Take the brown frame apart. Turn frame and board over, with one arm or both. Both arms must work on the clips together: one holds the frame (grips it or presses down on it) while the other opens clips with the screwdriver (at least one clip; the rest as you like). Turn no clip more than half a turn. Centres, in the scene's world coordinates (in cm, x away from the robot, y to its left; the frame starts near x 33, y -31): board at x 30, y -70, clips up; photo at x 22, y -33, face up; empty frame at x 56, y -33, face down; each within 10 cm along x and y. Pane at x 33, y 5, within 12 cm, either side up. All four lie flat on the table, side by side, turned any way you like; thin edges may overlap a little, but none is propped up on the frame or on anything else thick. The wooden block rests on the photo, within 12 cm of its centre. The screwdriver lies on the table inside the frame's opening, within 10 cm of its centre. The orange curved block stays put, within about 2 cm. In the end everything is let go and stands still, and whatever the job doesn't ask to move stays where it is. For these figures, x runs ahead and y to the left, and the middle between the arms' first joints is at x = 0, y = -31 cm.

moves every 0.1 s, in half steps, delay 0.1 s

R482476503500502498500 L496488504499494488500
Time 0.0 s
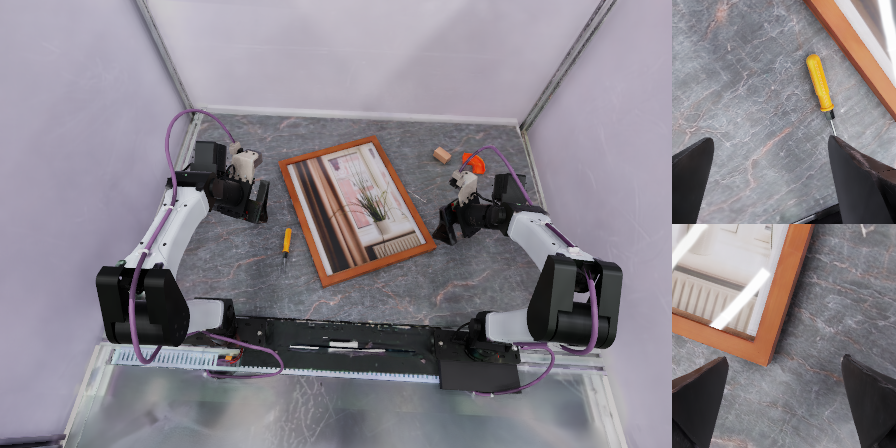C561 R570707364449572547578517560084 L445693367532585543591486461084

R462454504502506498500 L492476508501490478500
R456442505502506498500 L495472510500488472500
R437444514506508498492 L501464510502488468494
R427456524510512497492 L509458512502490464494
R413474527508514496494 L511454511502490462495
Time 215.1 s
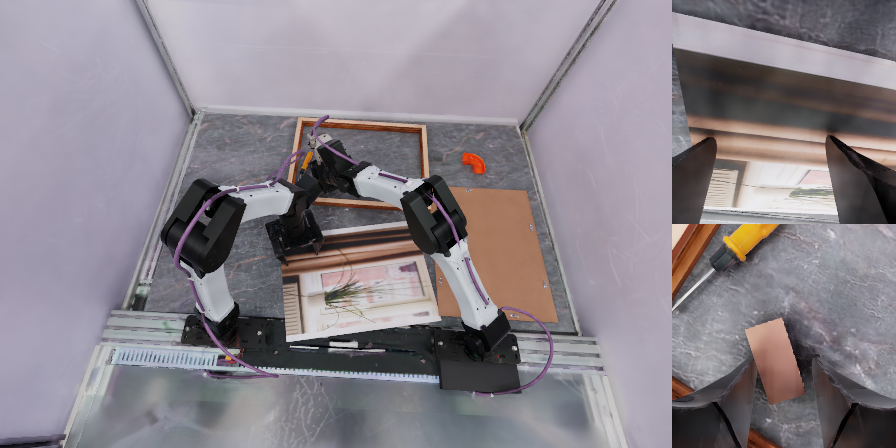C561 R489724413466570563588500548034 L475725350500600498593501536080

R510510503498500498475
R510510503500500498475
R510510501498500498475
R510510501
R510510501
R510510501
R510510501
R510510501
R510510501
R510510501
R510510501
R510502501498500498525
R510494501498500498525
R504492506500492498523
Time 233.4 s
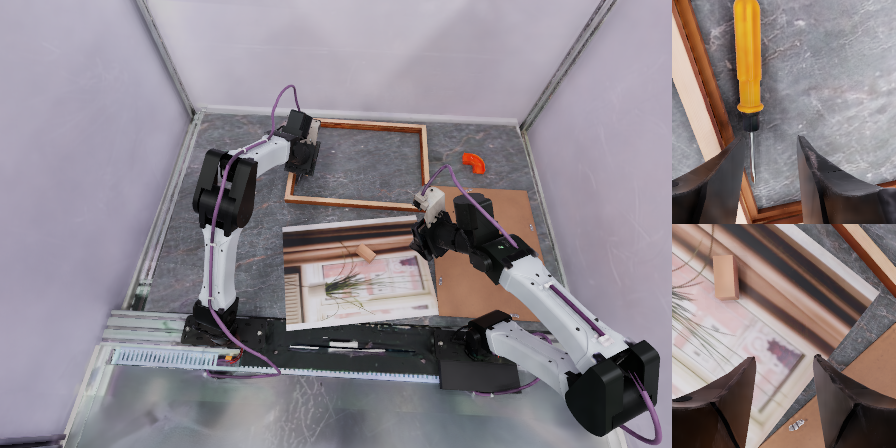C561 R547692348449566555572499569043 L476720419517585549596497472037

R513472487498490502500 L515474543516504493500
R511470487500490502500 L517474545516504493500
R509472487500492502500 L515472543516504493500
R503474488500492502500 L515470543516504493500
R501478488500492502500 L514468539514504493500
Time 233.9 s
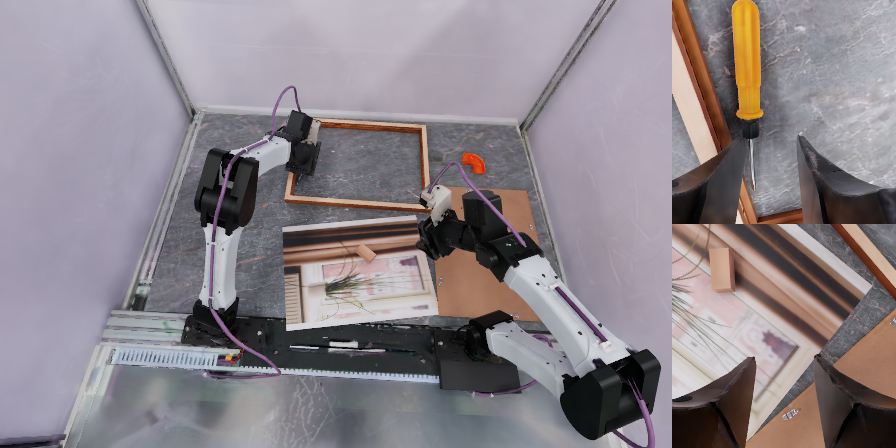C561 R550690348449567554572499569043 L477721420518585550596497471037

R499480490500492502500 L514470539514504495500
R499480490500492504500 L514470537514504495500
R498480492500492504500 L512472533514504495500
R498480492500492504500 L510474529512502495500
R496482492502494502500 L507480522510502495500
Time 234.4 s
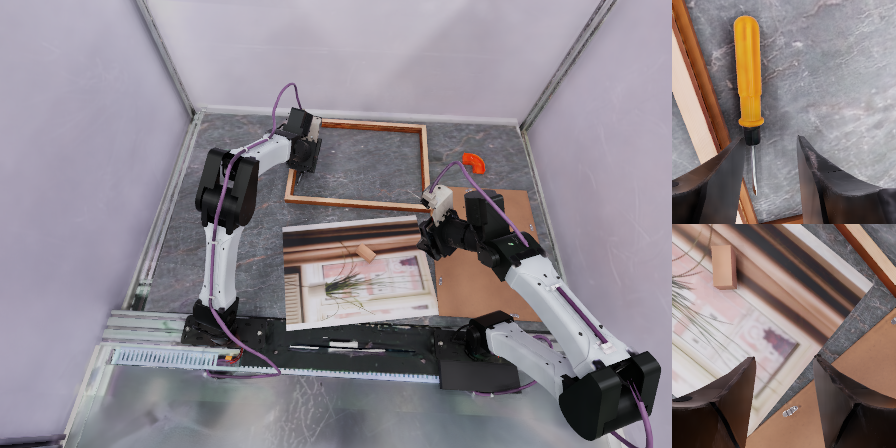C561 R550690348448567553571500570043 L478719423519583552595497470037

R498490492 L505488514506502498500
R500498494 L502496506
hold
hold
hold
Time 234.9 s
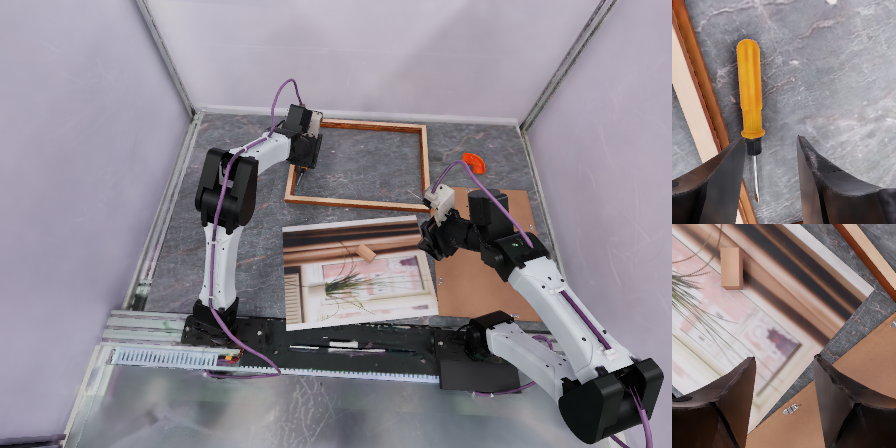C561 R550688346446566552569500572043 L478717426521581555595496469037

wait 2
L498502504500496500500
L499502510502494500500
L497502512502492502500
L495502516502490502495
L495500518504488502495
L493500516504488502500
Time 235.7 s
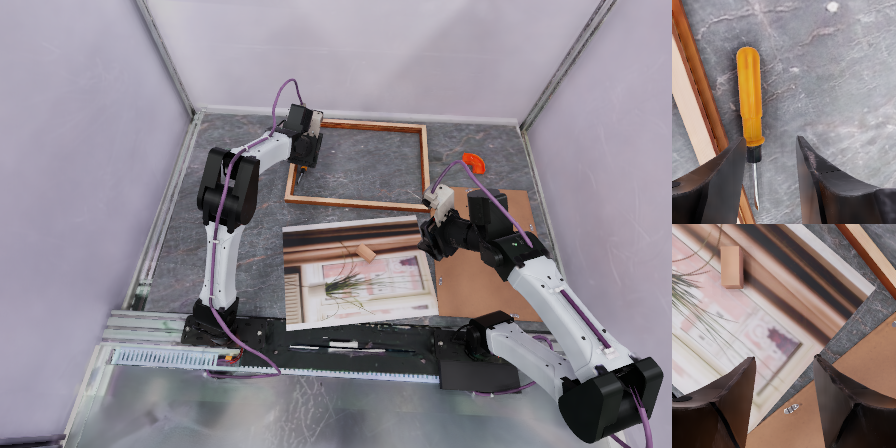C561 R550688346446567552569500572043 L479718428521581555595497469033

L493500516504486502500
L493500518504486502500
L493500518504486502500
L493500518504486502500
L491500519504484502500
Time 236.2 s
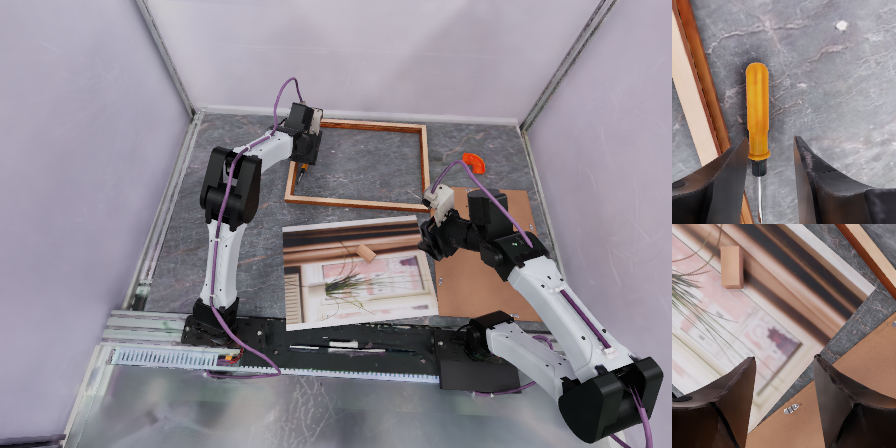C561 R550688346446567552569500572043 L478718430518580557596498472032

L493500518504486502500
L493504514504486502500
L493508512504488500500
L494514508502488500500
L494518506502490500500
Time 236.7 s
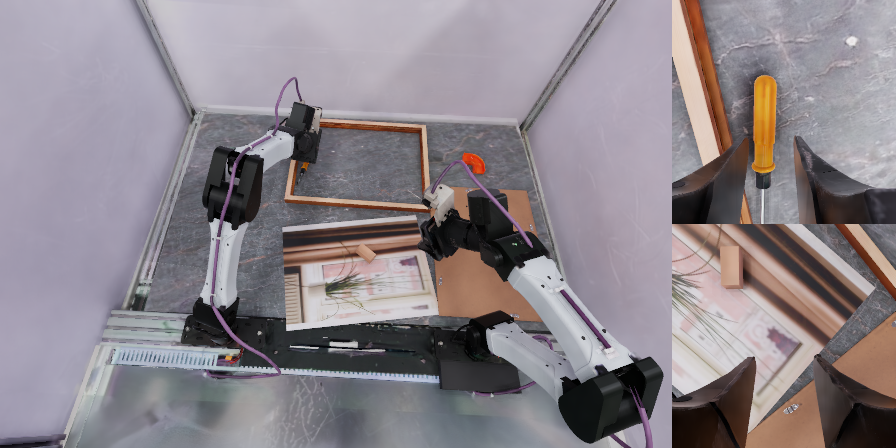C561 R550688346446567552569500572043 L478719433515579560597499476032

L494516502502490500500
L494516502502492500500
L494518500500492500500
L494520496498492500500
L492528492498492502500
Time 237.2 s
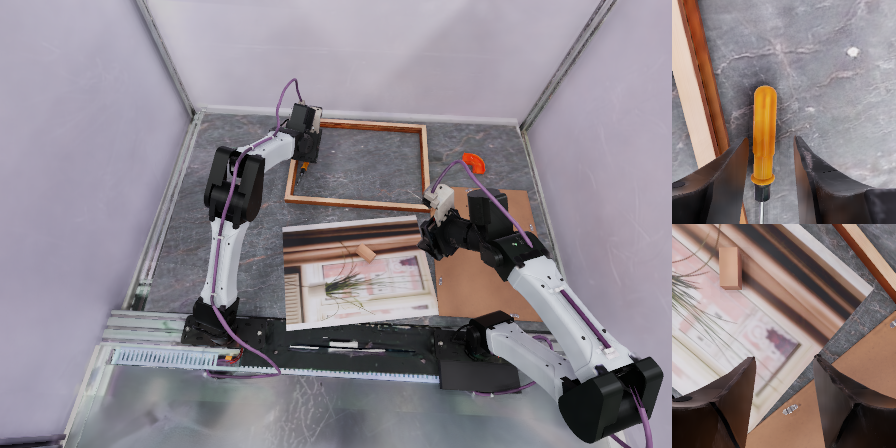C561 R550688347446566552570500572043 L479720434516578561597499476032

L492530492498492502500
L492526492498492502500
L491530488496492502500
L491534487496492502500
L491532487496492502500
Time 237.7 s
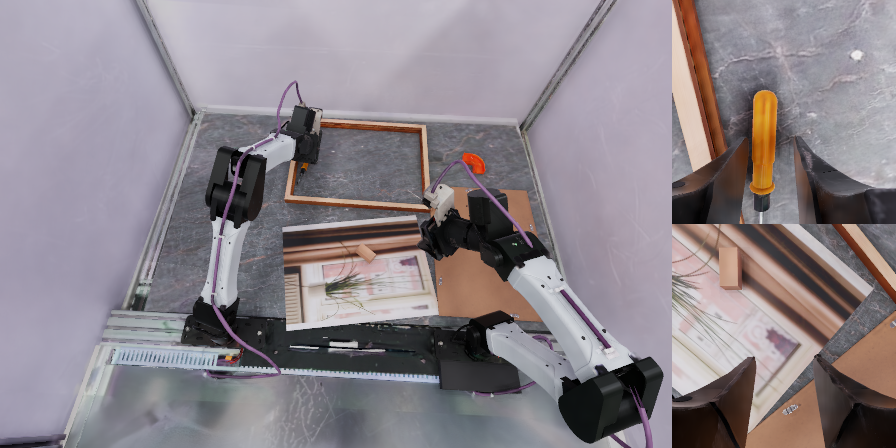C561 R550688347446566552570500572043 L479722435515577562597499477032

L491534487496492502500
L491536488496492502500
L491532487496492500500
L491538485494492502500
L489544483492492502500
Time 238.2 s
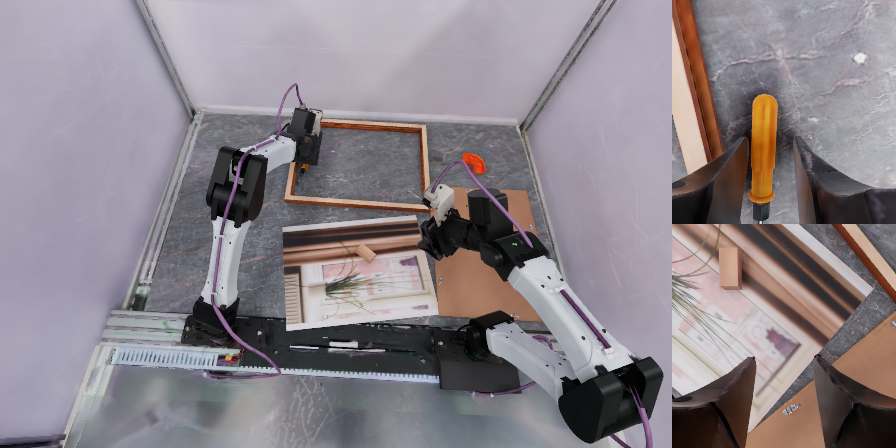C561 R550688347446566552570500572043 L479724436516576563597499477032

L500500500500500500500
L500500500
hold
hold
L496502496498498500468
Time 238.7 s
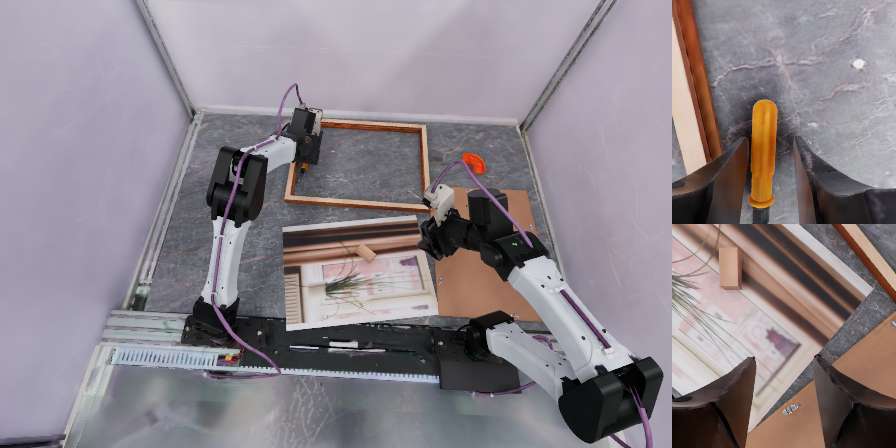C561 R550688347446566552570500572043 L479724436516575564597499477032

L496504496498498500468
L498504496498498500480
L498504496498498502485
L498504496498498500485
L498502498500498500485
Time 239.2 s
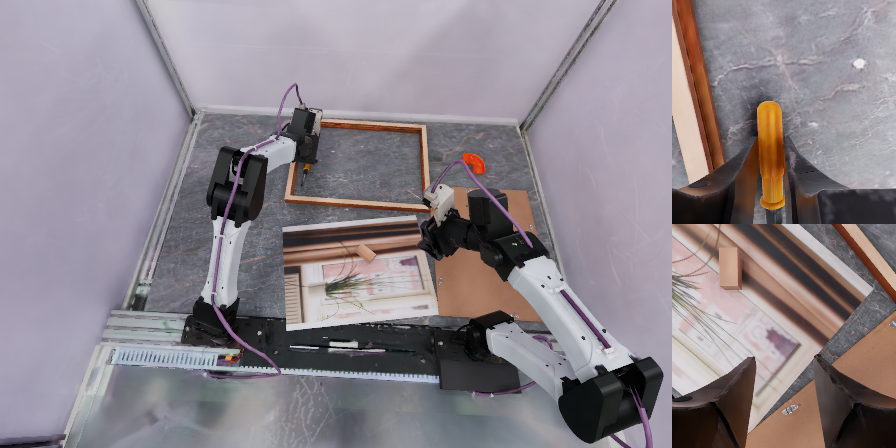C561 R550688347446566552570500572043 L479724436516576564597499477016

hold
hold
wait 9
L500502496
L500502496
L502480496
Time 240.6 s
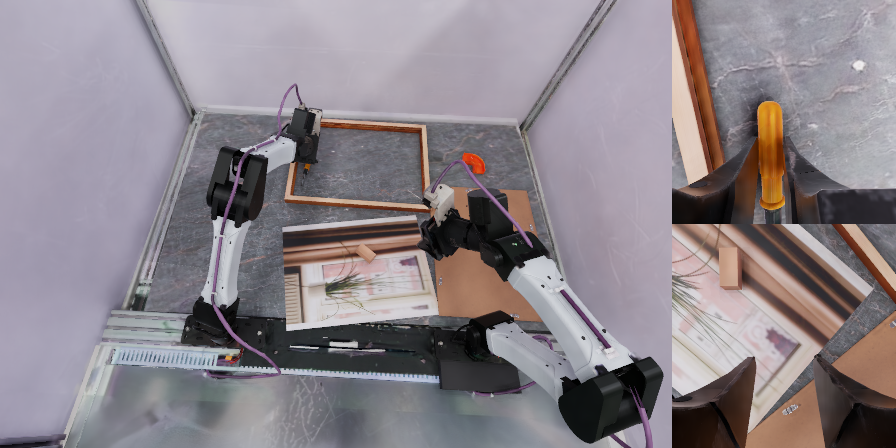C561 R550688347446566552570500572043 L479724437516575564597499477016

L508456496
L530444494498506502490
L550432493498510502490
L576432497502516500490
L602438500506520498490
L584458499504518500490
L582478495502518500490
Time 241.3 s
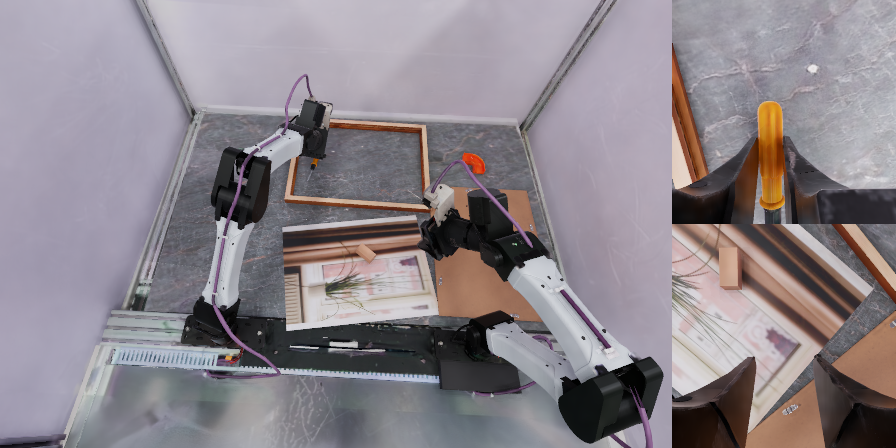C561 R550688347446566552570500572043 L488716436519576562596499472016

L578494495498518502490
L562496496498516502490
L576490497500518502490
L588484493502522500490
L574480500504520500490
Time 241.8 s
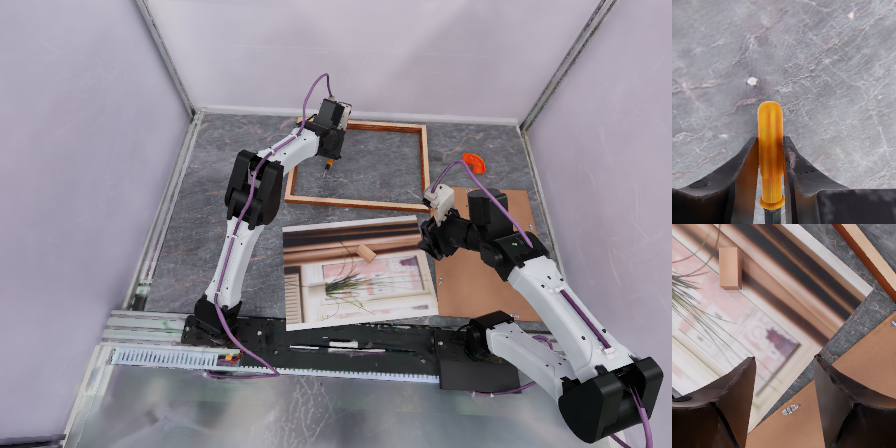C561 R550688347446566552570500572043 L500716435523577560594499465016

L566500496502518500490
L552520495500514502490
L540530500502510502490
L534534500502510500490
L528526502504508500490
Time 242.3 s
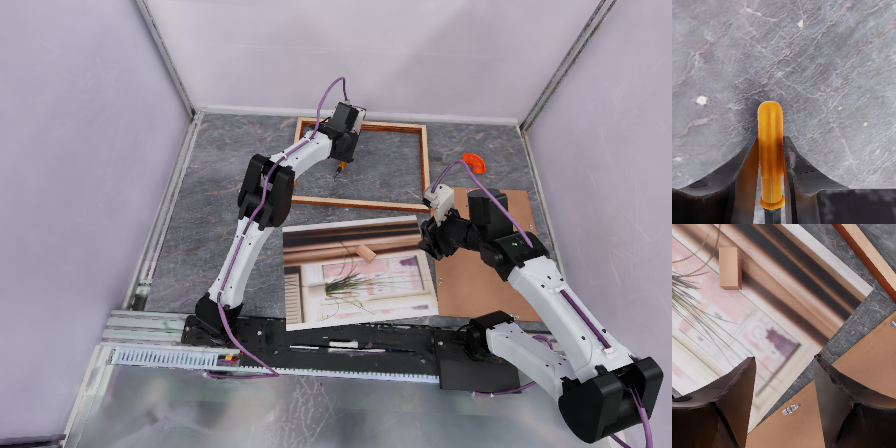C561 R550688347446566552570500572043 L508720434526578557591499460016

L524518507508508498490
L520510507508506498490
L518508505506506498490
L518500503504506500490
L516500501504506500490
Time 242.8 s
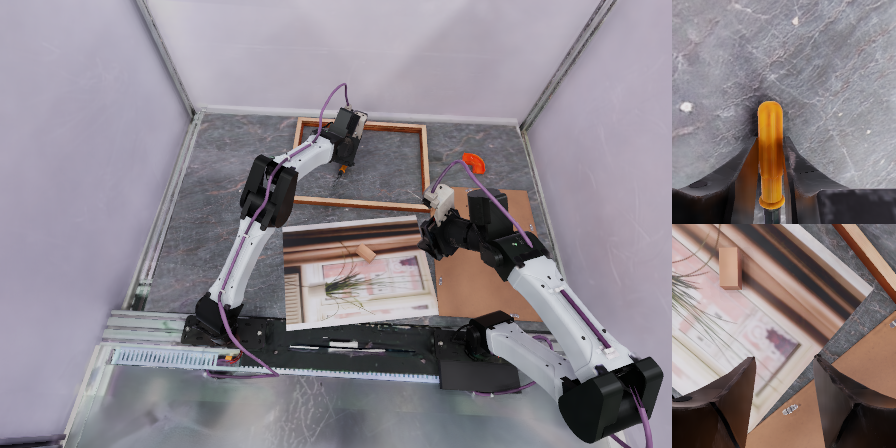C561 R550688347446566552570500572043 L510724434527577558591499459016

L516500501504506500525
L516500501504506500525
L516500501502506500523
L512502499502506500500
L508500502
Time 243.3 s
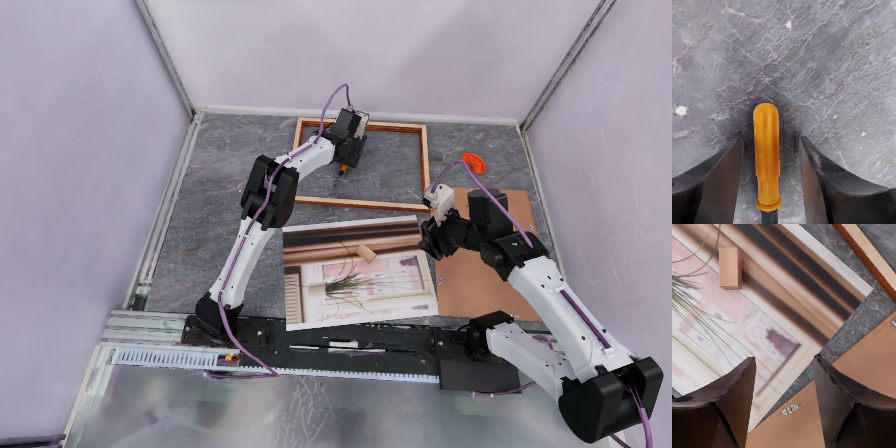C561 R550688347446566552570500572043 L511724434528576559591499458040

L504500502
hold
L498472496
L495444490
L489416483
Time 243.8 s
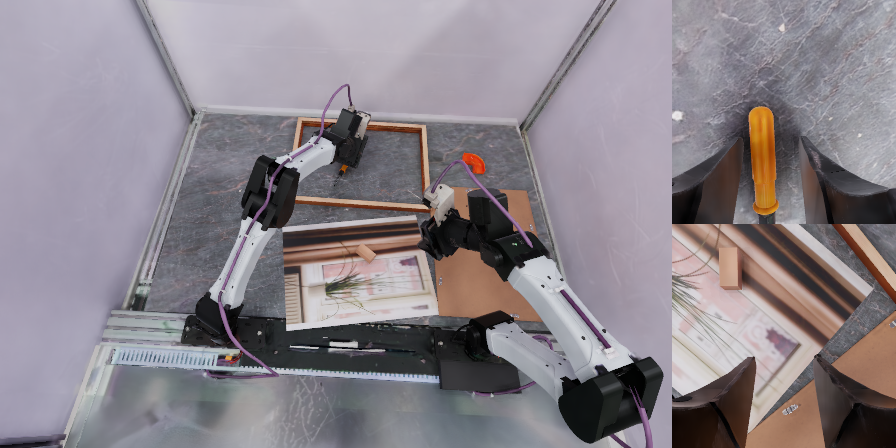C561 R550688347446566552570500572043 L512724434529576558590499456040

L485390477
L463368458500498500500
L447348445
L453364455506498498500
L447384455506496496500
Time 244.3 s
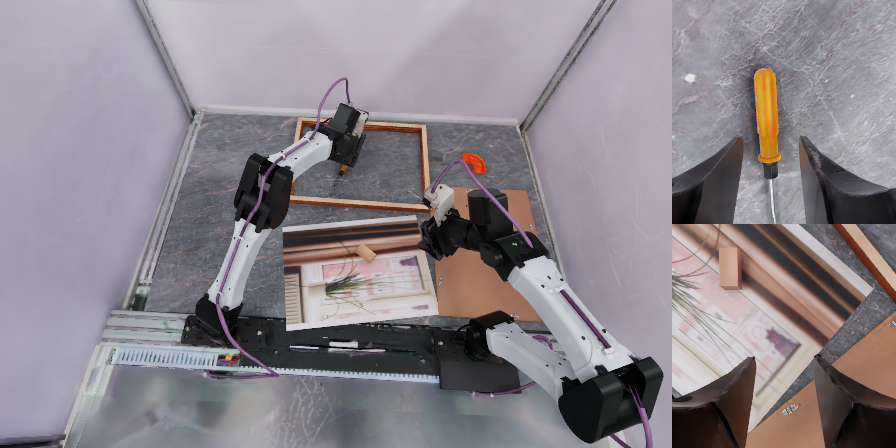C561 R550688347446566552570500572043 L507712426527579555590500456040

L443412455504496498500
L428440442
L424432442
L423414449504494498500
L425406450506494498500
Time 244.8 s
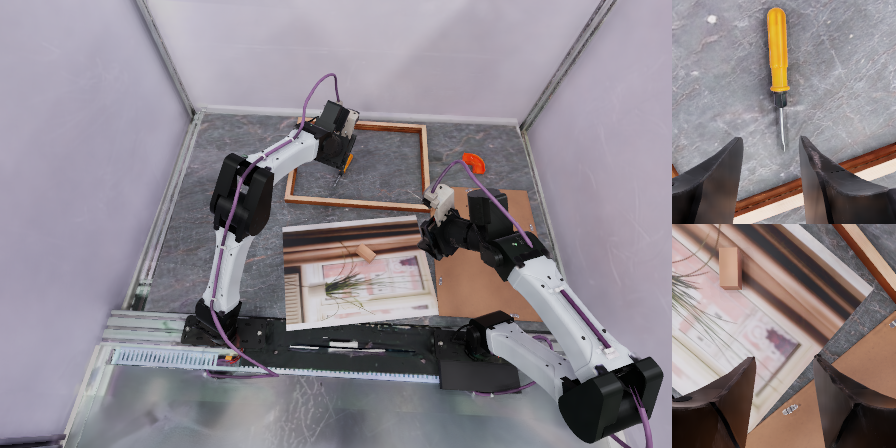C561 R550688347446566552570500572043 L498705416526581553590500456040

L427406448508494498500
L424418440
L422432437500496500500
L422434437
L422438435498496500500
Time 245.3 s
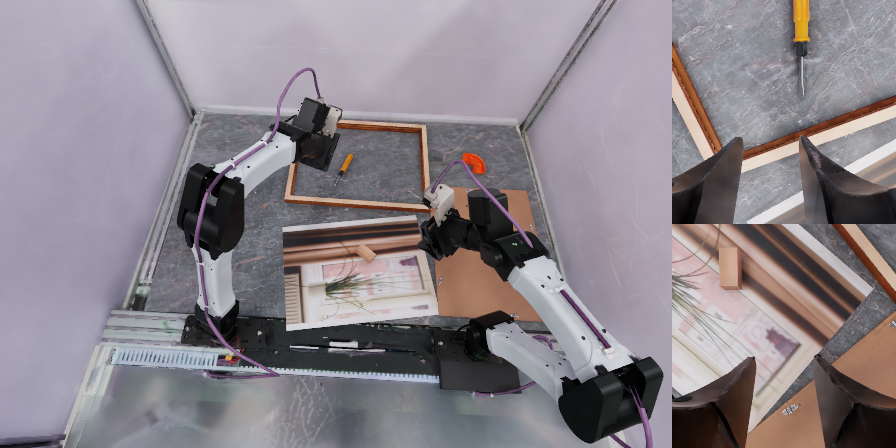C561 R550688347446566552570500572043 L488694408526579555591500458040

L424444432
L443454445
L449460453
L455468457498498502500
L453472457
